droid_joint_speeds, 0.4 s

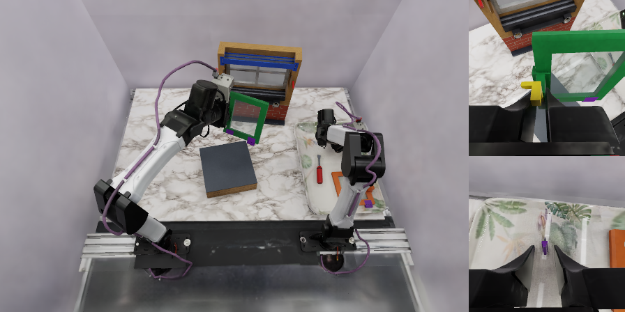R joints -3 115 69 -20 60 65, 399 -458 43, 15 -88 -45, -99 -15 -3, 30. L joints -34 87 90 -34 -1 -7, 366 64 296, 72 -45 -52, -48 -87 8, 12. Camera -167 47 949, 50 -1 -87, -2 -100 0

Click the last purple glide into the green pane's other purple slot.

[0.01, 0.03, 0.03, -0.06, 0.01, 0.05, 0.64, 0.00, 0.00, 0.00, 0.00, 0.00, 0.00, 1.00]
